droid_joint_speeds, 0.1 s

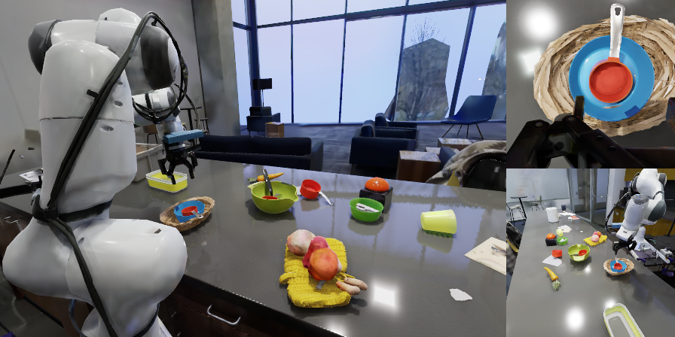R joints 37 15 18 -104 -12 107 -28, 368 441 171, 0 -23 -97, -100 4 -1, 73. Camera -37 -377 504, 65 69 -33, 71 -70 -6

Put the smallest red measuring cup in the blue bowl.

[0.00, 0.00, 0.00, 0.00, 0.00, 0.00, 0.00, 0.18]
